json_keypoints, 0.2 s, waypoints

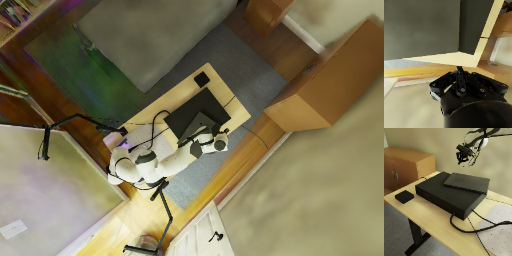R 270 749 104, -8 37 -93, -23 90 38, 0. Camera 194 489 1452, -8 6 -99, 60 80 0
{"arm": {"points": [279.0, 704.8, 215.5, 272.0, 740.3, 100.7, 267.3, 758.2, 108.2]}}

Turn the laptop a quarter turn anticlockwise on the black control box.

{"arm": {"points": [280.2, 721.5, 159.2, 271.2, 752.4, 43.2, 265.9, 770.4, 50.1]}}
